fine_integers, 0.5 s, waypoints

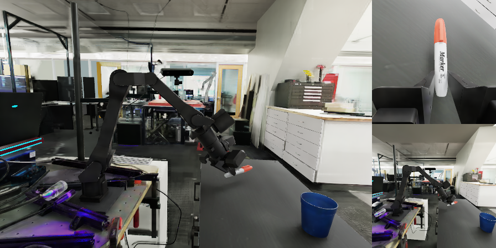R 444 117 53, 56 17 -81, 58 -78 23, 16. Camera 322 -539 333, -6 98 -16, 100 7 2
44404,11742,5347,27734,10210,9500,1613

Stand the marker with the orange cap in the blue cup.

44830,11151,5967,27307,10537,9472,0
